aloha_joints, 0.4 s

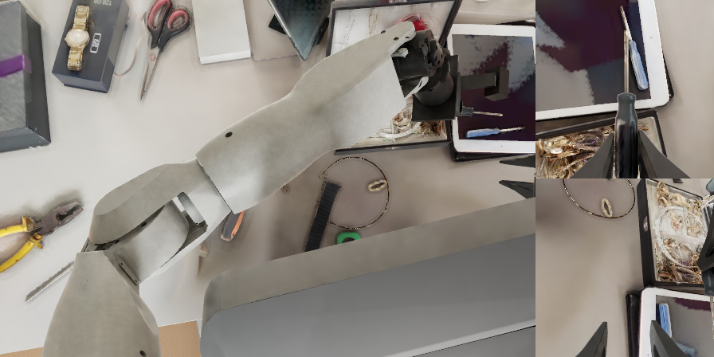R joints 41 -14 -34 122 17 21 78, 256 -356 108, 41 61 -67, 90 -19 38, 31. L joints 39 4 -73 -83 -11 42 61, 384 -302 94, -19 -49 -85, -94 35 1, 18. Camera 161 60 992, 19 -5 -98, -23 -97 0
[0.677, 0.072, -1.272, -1.456, -0.183, 0.735, 1.071, 0.20, 0.722, -0.238, -0.586, 2.126, 0.296, 0.366, 1.363, 0.34]

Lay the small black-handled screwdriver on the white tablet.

[0.567, 0.007, -1.249, -1.434, -0.290, 0.683, 0.860, 0.00, 0.722, -0.238, -0.586, 2.126, 0.296, 0.366, 1.363, 0.36]
